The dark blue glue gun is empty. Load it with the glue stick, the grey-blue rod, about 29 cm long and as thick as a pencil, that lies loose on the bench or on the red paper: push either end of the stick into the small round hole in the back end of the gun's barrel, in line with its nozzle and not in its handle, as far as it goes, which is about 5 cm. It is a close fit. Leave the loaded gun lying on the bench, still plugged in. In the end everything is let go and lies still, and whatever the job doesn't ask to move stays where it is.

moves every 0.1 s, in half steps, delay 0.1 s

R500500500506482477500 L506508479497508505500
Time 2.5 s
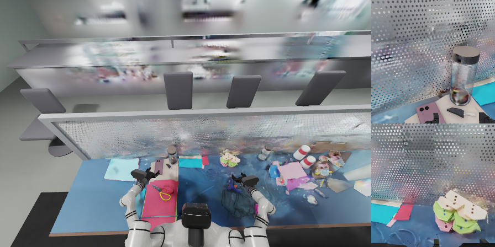C548 R593788371481558579598502522066e579748262 L435784382528555578594502465066e434748269

R500500500510464453500 L512516456491518510500
R502502499515452434500 L512522445489522512493e458486470
R506500500519444420500e550480466 L510520447490520514493e453484467
R507500498519442418500e557476463 L504520445490520514493
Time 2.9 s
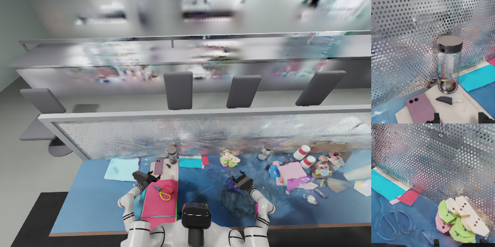C548 R591788372480558579579462548066e583747260 L439787373534562571588505454062e430747266

R514500495520442416500 L506520446491522512500
R511500497519442418500 L508520446491522510494
R507500498519442418500 L510518445491522510500
R509500498518446422500 L510520445491522510494e470482480
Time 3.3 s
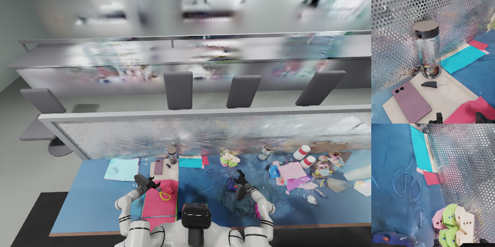C548 R592787372481558579514422561066e592743255 L441791362539569561579509440054e424744262

R505500497515448427500 L512520445492524508500e472482482
R502510499501466449500 L508518446494524509495
R499520496486484467500 L510520447492522508500
R493524496481484470500 L510520445492522508494
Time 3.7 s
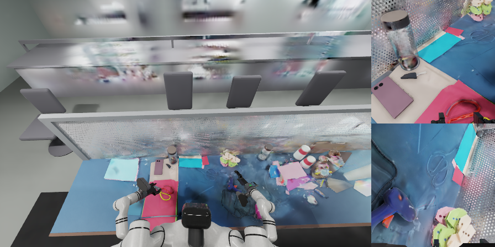C548 R592789371483563576461425553066e598740255 L443795351544574550567510426048e419742259

R492524498481484470500 L512518445494524509500
R495524497481484470500 L512520445492524506494
R492522498480482472500 L512520445493524504500
R494522498478482474500 L510520445493524504495
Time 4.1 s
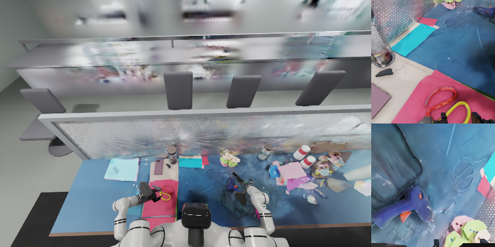C548 R591795370490576564441443557066e601739263 L446799340548579538552510415041e417740257

R494522498478482474500 L510520445493524504500
R494522498479480476500 L510520447493524504494
R494524498479480476500 L510520445493524504500
R494522498477480477500 L512520445493526504494
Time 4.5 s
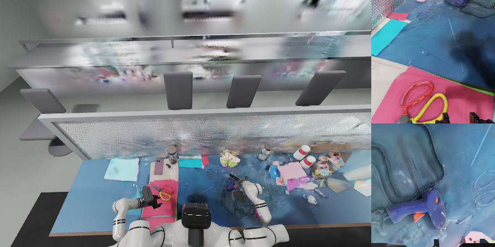C548 R589801368496586550425465555066e603736275 L449803329551582526536507407035e415738256

R492522498476478479500 L512520445493526502500
R496510501487488488500 L504510468496514501500
R496508501488490491500 L505508472496512501500
R497514497485486488500 L507512467496516501500
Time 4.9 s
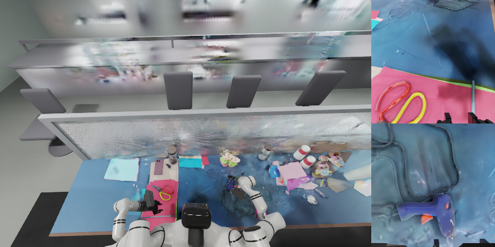C548 R588805368502593538415482550066e602733286 L451806320553584515522504402031e413737256

R494512498487486488500 L507512467496516499500
R496506501493492494500 L503506482498508499500
R498506499493494496500 L504504485498506499493
R497508497491494494500 L505504483498508499493
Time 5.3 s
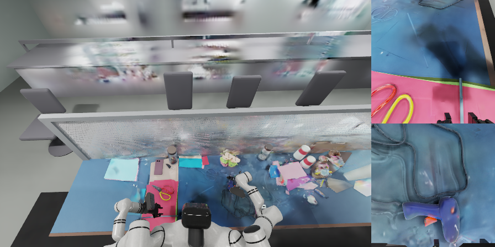C548 R588807367506595531411491544066e600730292 L452808315554584509513502401029e413737256

R496506499493494494500 L505506483498508501500
R496506501493494496500 L502506484498506501500
R496508499493494496500 L502504486500508500500
R494506498495494497500 L502504486498508499500
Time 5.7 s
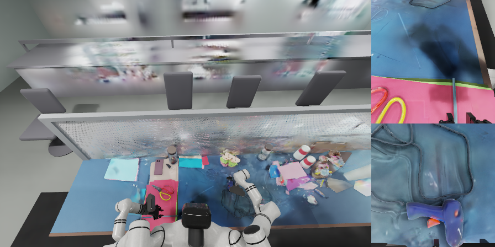C548 R587808367508596526409497541066e599729296 L453809312554584505508501400024e413737256

R495506497493494496500 L502506484498506499500
R496504499494496498500 L503504490
R496502501 L501502496
hold
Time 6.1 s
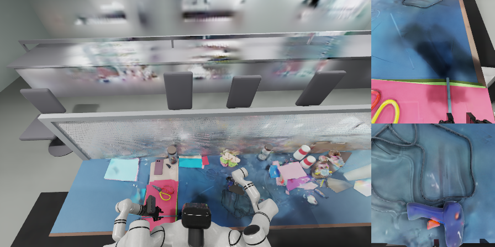C548 R587809367509597522408500538066e597728298 L454810309555584502504500400024e413737256

hold
hold
R505524514 L518524503
R510544525 L534544505
R505532522 L530532506
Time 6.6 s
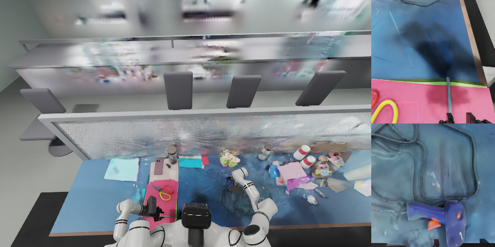C548 R588813368509597522408500538066e596728299 L456814309554584502504500400024e414738256

R500528516 L523526508500502500500
R502534515 L519532505
R501534511 L520530503
R498520508500502500500 L514518504
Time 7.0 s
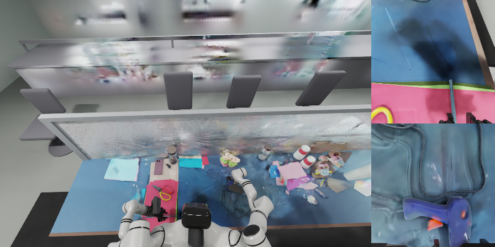C548 R590821372509597522408500538066e592729302 L461821310554584501503499400024e418740258

R497516503 L507512504
R497516503 L503512503
R498516501 L501510502
R498514501 L501508502
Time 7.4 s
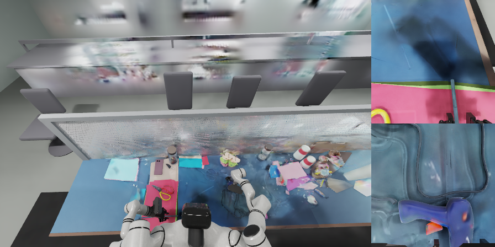C548 R589824372509597522408500539066e590729303 L461823310554584501503499400024e419741258

R498514499 L501508502
R500514500 L502510501
R499514502 L502508501
R498508501 L501504502
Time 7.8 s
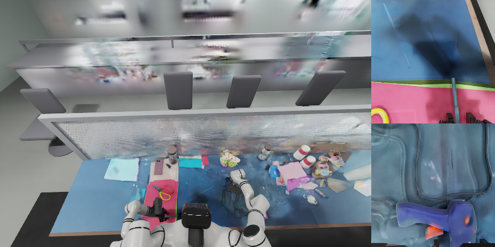C548 R590827372509597522408500539066e589729304 L462825310554584501503500400024e419742258

R496502501
hold
hold
hold
R499500502502498501480 L499506502500502500489
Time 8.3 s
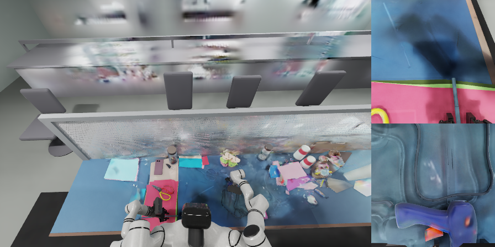C548 R589827372509597522408500539066e588730304 L462825310554584501503500400024e420742259

R499500502502498501480 L499510504500502500489
R503502497500500500460 L501506504500500500480
R502500499500500500460 L500502500500500500485
R502500499500500500460 L501500498500500500495
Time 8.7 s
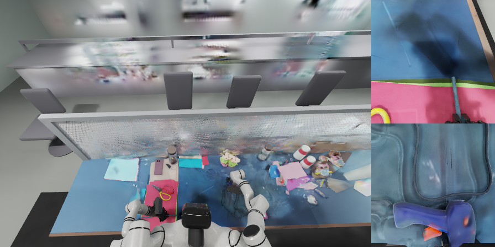C548 R589827373509597523408499538041e588730303 L462826311554584501503500400006e420742260

R502500499500500500460 L501500498500500500495
R502500499500500500460
R500500500
hold
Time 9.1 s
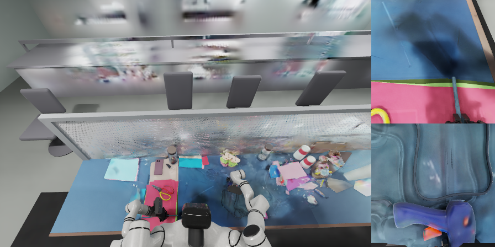C548 R589827372509597523408499538041e589730303 L462826311554584501502500400005e420742260

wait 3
R500484500501504502490 L504480501498498499496
R498470499505508505490 L506460502498496499496
R499468498508510508490 L529462508496490499496
R496476493508512510490 L550474513492484498495
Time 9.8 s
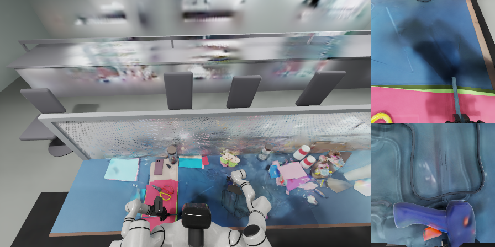C548 R588823372507597525409496542041e591730301 L464821312554584502506499400006e420742259

R498486493504510507490 L549484511497490497495
R493488494506510508490 L549488511497490497495
R489486493508512508490 L560488516494486498495
R490488489508512508490 L570486518495486497495
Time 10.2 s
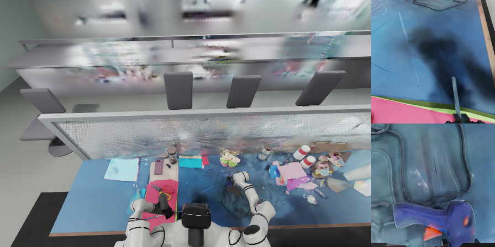C548 R586820371503596529413488548041e595732296 L474818314555583504517494402006e424744259

R488486489508512510490 L572486519495486497495e513508514
R486486490510512511490 L570486518495486497495e506504516
R486488490510512511490 L562486523497488497495
R486488490508512510490 L564488523496486499495
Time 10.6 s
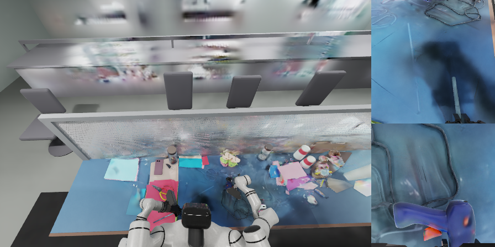C548 R584817369499594535419479555041e597735289 L488815318557582506528488405006e429746261

R487486493508514510490 L573486521495486497495
R486486492507512512490 L572484519495486497495e509506527
R486488490507512512490 L570486518495486497495e503502530
R486488490510514511490 L562488523498488499495
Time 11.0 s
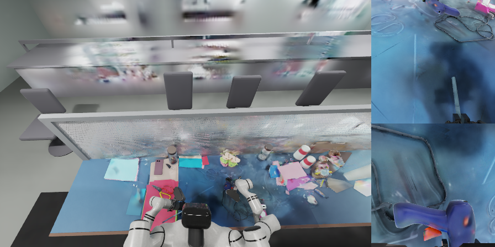C548 R581814367495591540427469561041e597738281 L504812322557581509540483410006e436749266

R484486492510512511490 L565488521496486499495
R484486492510512511490 L574484519495486497495e529506530
R486486492510514511490 L572486519495486497496e521502537
R486486492509512513490 L567486522497488497496
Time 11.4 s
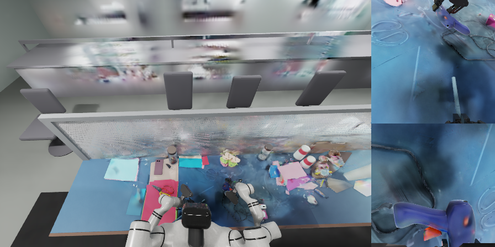C548 R578811365492588547436460565041e596741274 L518810326557581513550478416005e441750272

R486486492509512513490 L567486520495486497496
R486484492510514511490 L571486521495486497496e508494562
R484486492508512510490 L565486521496488499496e505490567
R490492497504508507490 L533492515
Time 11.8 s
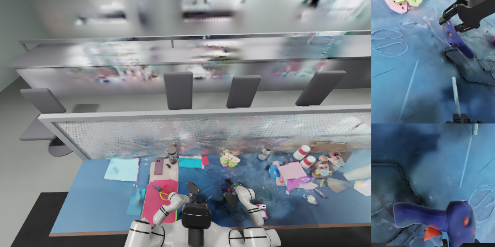C548 R576809363490585552444452568041e594743268 L531808329558580515558472424005e444749280

R496496501 L525496515502498501496
R497496503 L528500518e510490540
R497496503 L537494516500498500496e511488546
R499496504 L527494515
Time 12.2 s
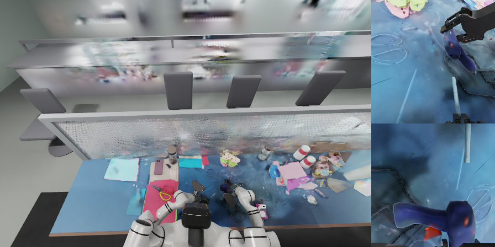C548 R575809363490584553446451569041e593743267 L537807332557581516561472426005e446748288

R499496502 L517498515
R498496501 L515498512
L513500512e492484539
L513498512e489480543
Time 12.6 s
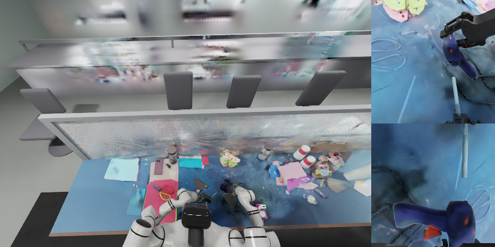C548 R575808363490584553447450569041e593743266 L542806335557580516561471427006e448745294

L504500516
Re510494501 L507500512
Re510494501 L508500508e494484531
L507498506e491484527
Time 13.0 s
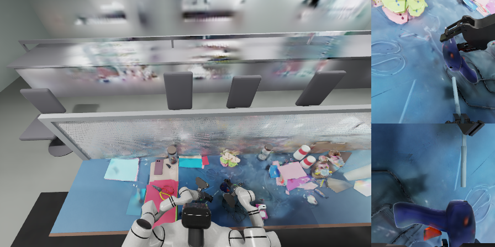C548 R575808363490584553447450569041e593743267 L544806336557581516561471426006e448743299

L496500509
L495502505
L497502503
hold
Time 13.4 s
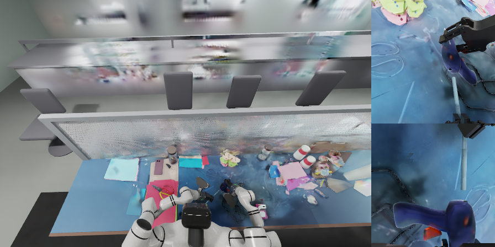C548 R575808363490584553447450569041e594743267 L544806337557581516561472426006e447742302

hold
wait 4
L505498505
L508496510
L508496508
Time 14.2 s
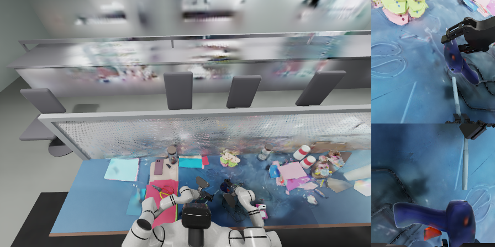C548 R575808363490584553447450569041e594743267 L544806339556581517561473426006e448741303

L511498505e496478532
L513500505e496474538
L505498512
L503500505
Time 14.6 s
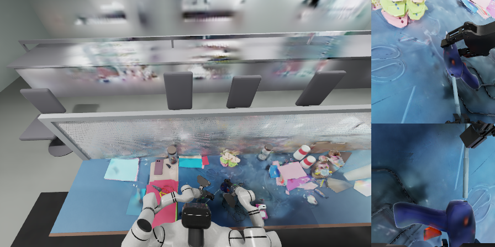C548 R575808363490584553447450569041e594743267 L546806340557581517561472426006e448738307

hold
Le496494507
Le496494507
hold
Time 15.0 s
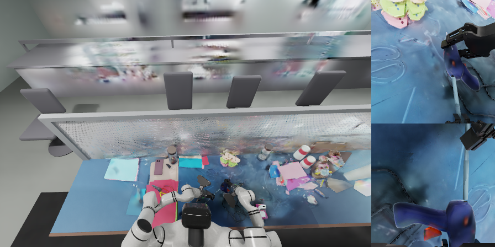C548 R575808363490584553447450569041e594743267 L546806340557581516561472426006e448737309

hold
hold
hold
hold
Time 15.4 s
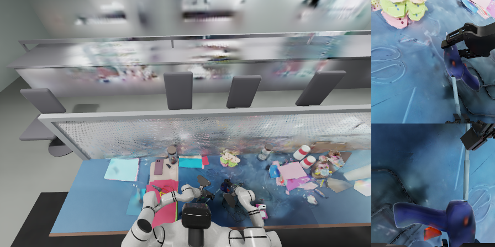C548 R575808363490584553447450569041e594743267 L546806340557581517561472426006e448737309

hold
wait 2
L498500501
hold
L500500500e493484519
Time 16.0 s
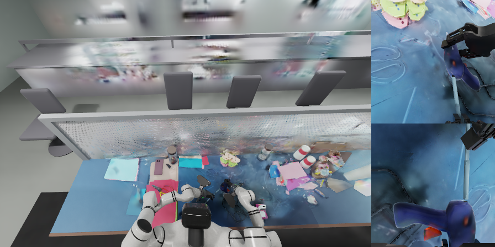C548 R575808363490584553447450569041e594743267 L546806340557581517561472426005e448737309

Le495484519
L498498506
hold
hold
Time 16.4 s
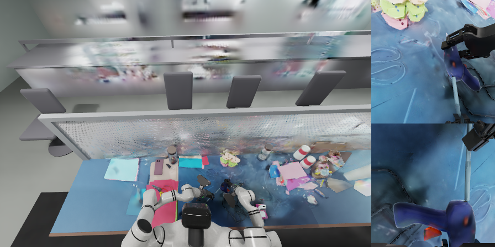C548 R575808363490584553447450569041e594743267 L546806340557581517561473425005e447735311

hold
hold
hold
hold
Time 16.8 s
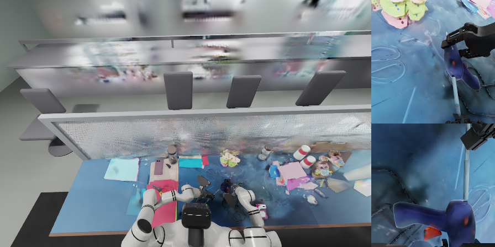C548 R575808363490584553447450569041e594743267 L546806340557581517561472426005e447735311

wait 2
L502502501
L501502502
L505500503
L511500507
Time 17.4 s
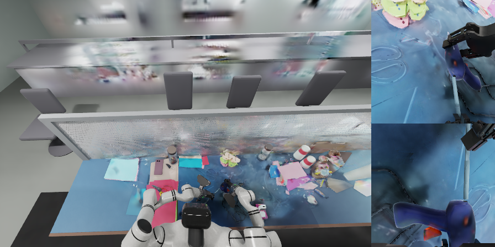C548 R575808363490584553447450569041e594743267 L546807341556581517561473426005e448734312

L514498508e508480523
L515498506e510476525
L510496511
L506496508
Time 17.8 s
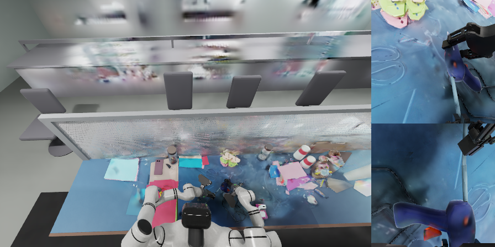C548 R576808363490584554447450568041e594743267 L548807342556581516561472426005e449731315

L507494506
L507494504
L505494503
L505494503
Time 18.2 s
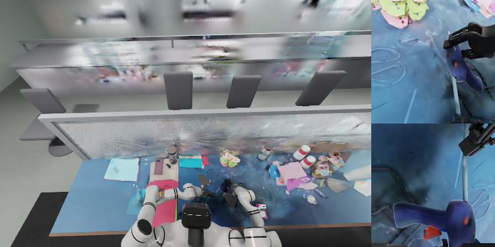C548 R576808363490584554447450568041e594743267 L548807342556581516561473426005e449731315

L505494503
L505494503
L505496503
L505496503
L503496503
L504496501
L504496501
L504496501
L504496501
L504496501
L504496501
L504496501
L504496501
L503498503
L493496494
L485496486
L479502484
L476508488
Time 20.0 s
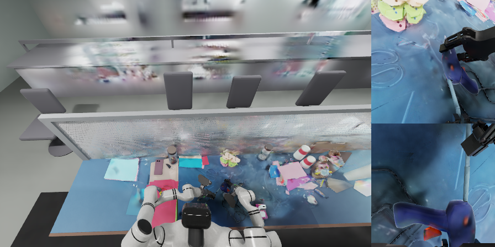C548 R575808363490584553447450569041e594743267 L548805341558580517560472425005e447732315

R505498503 L478508488e484492506
R507498504 L480510489e485488510
R505500503 L485506496
R503500503 L491506496
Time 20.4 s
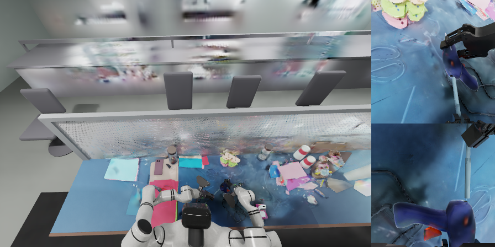C548 R575808363489584553447450569041e594743267 L545805339558580517561472426006e445731315

L496508499
L501508502
L505508503
L502506499
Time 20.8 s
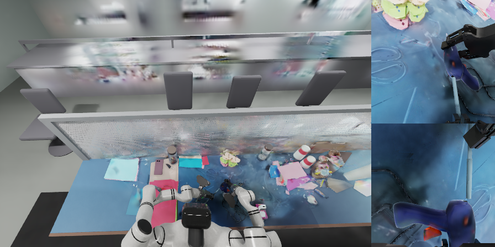C548 R575808363490584553447450569041e594743267 L546805341557580517561472426006e445730316

L497506495
L495506495
L495508495
L493508494
L493508494
L495506497
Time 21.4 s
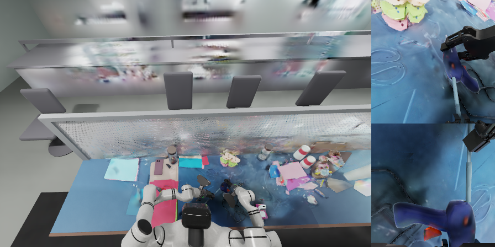C548 R575808363490584553447450569041e594743267 L546806341557580517561472426006e446730316

L497504497
L498502499
L498502499
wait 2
L501502502
L505502505
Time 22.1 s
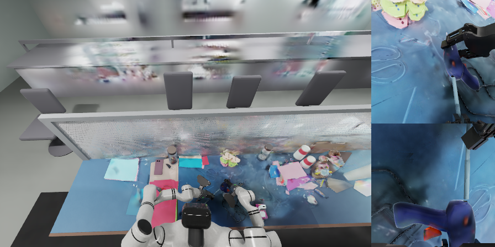C548 R575808363490584553447450569041e594743267 L546806340557581517561472426005e447730316

L511500507
L513496507
L514496508
L514496508
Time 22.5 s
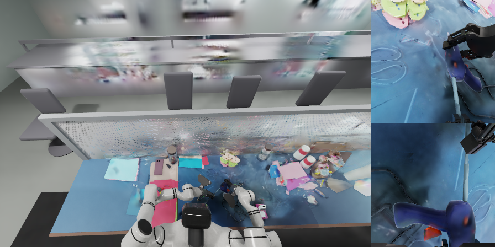C548 R575808363490584553447450569041e594743267 L547807341556581516561473426005e448729317

L513496505e508482517
L509494504e502484515
L504492507
L504494507
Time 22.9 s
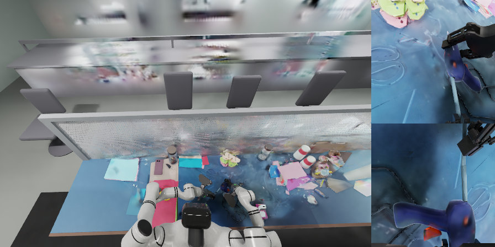C548 R576808363490584554447450569041e594743267 L548807341556582516561472426005e450728318

L504494507
L505494505
L505494505
L503494505
L503496503
L503496503
